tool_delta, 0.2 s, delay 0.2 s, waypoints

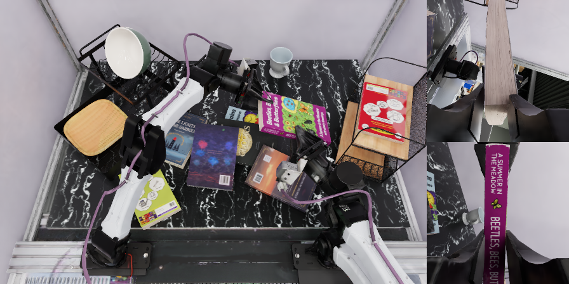R 209 725 446, -61 -4 79, 26 -95 15, 23. L 142 721 544, 94 22 -25, 26 -95 16, 25. Camera 975, -1 86 50, 100 1 0

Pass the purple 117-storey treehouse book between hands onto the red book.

R500499499500501500477 L500499499500499499537
